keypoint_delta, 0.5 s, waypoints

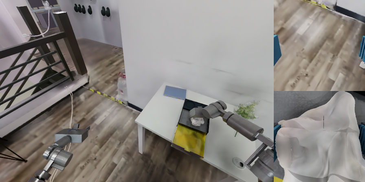R 412 726 504, 4 91 42, 100 -1 -8, 69. L -380 711 416, -1 65 76, 100 4 -2, 74. Base. Camera 831, -1 68 74, 100 2 0

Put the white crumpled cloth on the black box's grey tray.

R502501507505499500496500499 L500500500 B500500500
